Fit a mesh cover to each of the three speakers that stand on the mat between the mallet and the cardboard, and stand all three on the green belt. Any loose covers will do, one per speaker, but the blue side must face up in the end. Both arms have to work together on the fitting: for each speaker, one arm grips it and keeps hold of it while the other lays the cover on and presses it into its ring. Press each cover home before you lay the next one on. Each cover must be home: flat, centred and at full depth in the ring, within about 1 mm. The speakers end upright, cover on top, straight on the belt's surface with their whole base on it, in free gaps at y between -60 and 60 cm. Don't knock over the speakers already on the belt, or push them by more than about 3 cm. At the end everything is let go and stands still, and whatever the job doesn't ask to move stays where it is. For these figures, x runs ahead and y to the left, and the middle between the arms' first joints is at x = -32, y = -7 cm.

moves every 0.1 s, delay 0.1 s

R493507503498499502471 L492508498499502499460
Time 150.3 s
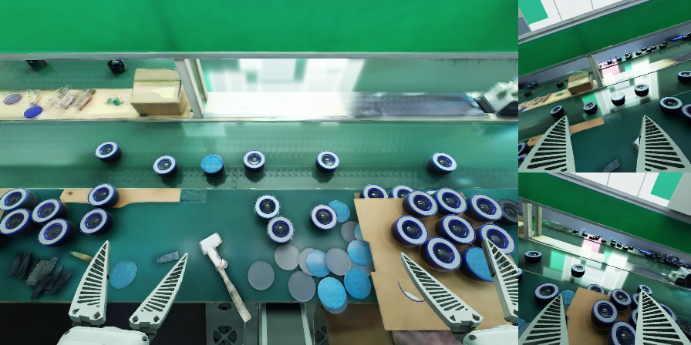C558 R587598272500537593594469512119e563563111 L456598271498537593596527491119e405536130

R486514507496497504471 L485515497498505497460
R469528515491494508489 L468534491494508494469e518480471
R457539521487492511500 L455547487492512493493e519488473
R452543526488492511500 L442552485492512492500
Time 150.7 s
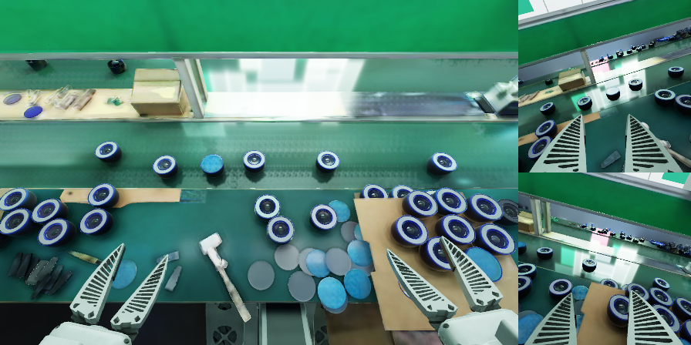C558 R578608275491546588596479520089e565572118 L449607269511541590595521478070e408531125

R450543529490493510500 L440552487492512492500
R454541526492495508500 L445549490493513492500e491526517
R459537524494496506500 L448546492493514492500e489536526
R475524516496498503500 L459530499496509495500
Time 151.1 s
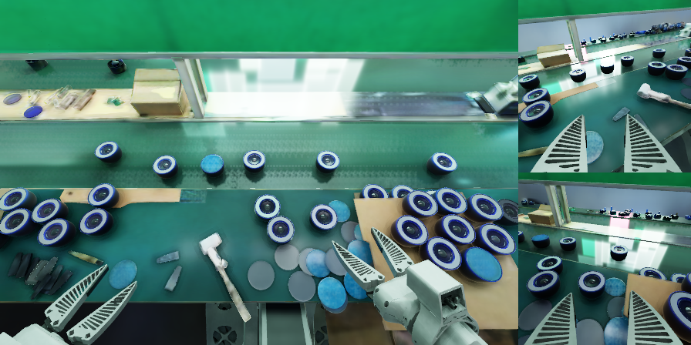C558 R560624284477555580595495530089e567588134 L430628263532549581591507460067e407533126

R488512510 L472518503498506497500
R497505505 L489508502500503498500
R500501502 L495500504
R501499502 L501498502
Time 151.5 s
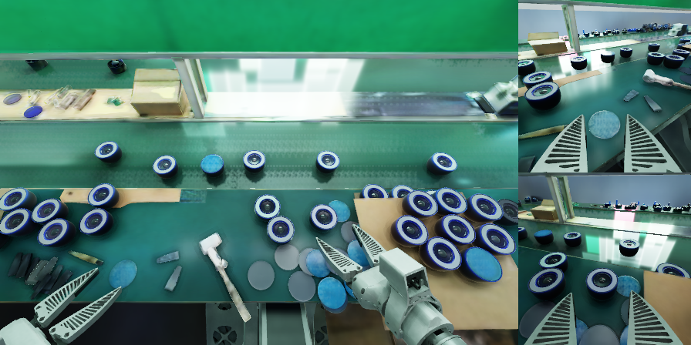C558 R553632288474558577595499533089e566592140 L418637261542551575587499451067e404541134

R501499502
R501499502
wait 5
R498503503 L501502502
R497506507 L502505504
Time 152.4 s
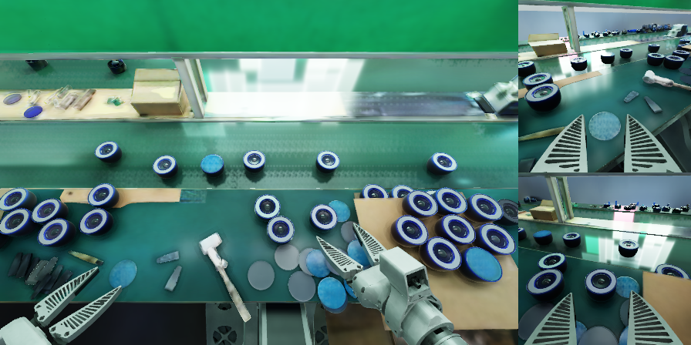C558 R553632288474558578595499532089e565592141 L418637262542550576587500451067e403542135

R495513515 L503510508
R493517521 L504514512
R492517521 L502513512
R491515519 L500510510
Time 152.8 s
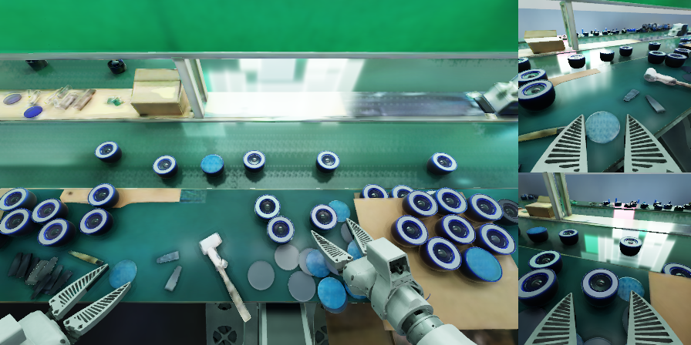C558 R551638294475558578595498532089e564594146 L420642265543550575587499451067e403545137

R493510513 L499507505
R495505508 L498505502
R497502504 L497503501
R498501501 L498502500
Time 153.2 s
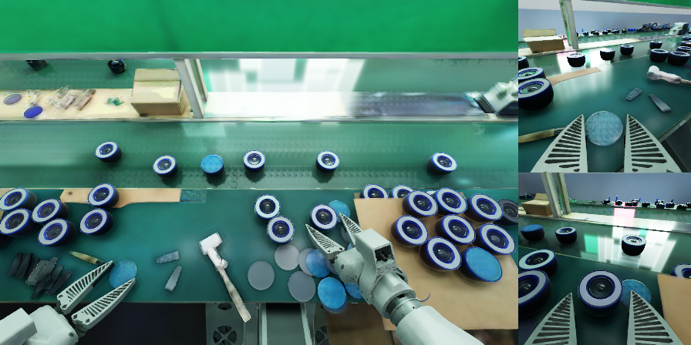C558 R549642299475558578595498532089e563595150 L421644267543550576587499451067e403547140

R498500500 L498503499
L498503499
L499502499
L499502499
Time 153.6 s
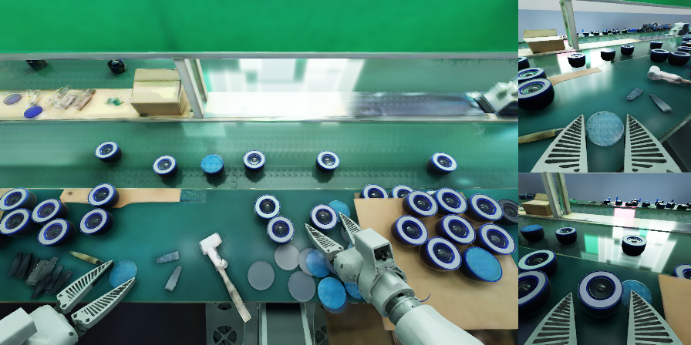C558 R549642299475558578595498532089e563595150 L420644267543549576587499451067e403547140

L499502499
L499502499
L499502499
L499502499
R500500500500500501495 L499502499499500501495
R500500500500500501495 L499502499499500501495
R501500500500500500493 L498502499499500500493
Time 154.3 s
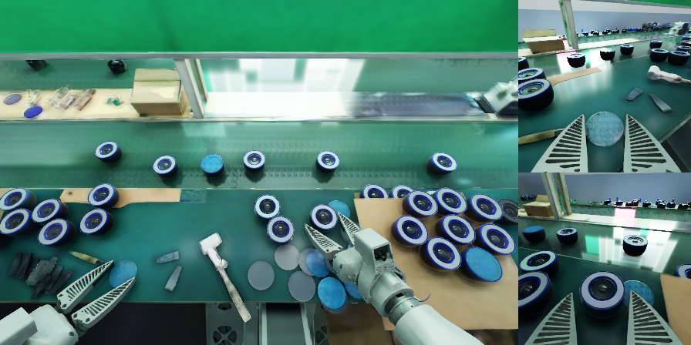C558 R548641299474557578595499532088e563595150 L420644267543550576587500451066e403547140

R500500499500499500493 L498502499499500500493
R500500499500499500493 L497502499500499500493
R501500500500500500493 L496502499500499500493
R500500500500500500493 L496502500500499500495
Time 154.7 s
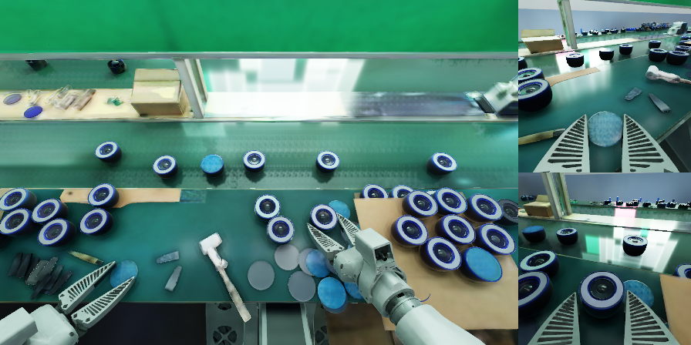C558 R549642299474557578595500532077e563596150 L421644267543550575587500450058e402547140

R500500500500500500493 L497502500499499500495
R500500500500500500493 L497502500499499500507
R500500500500500500493 L497502499
R500500500500500500495 L498502499
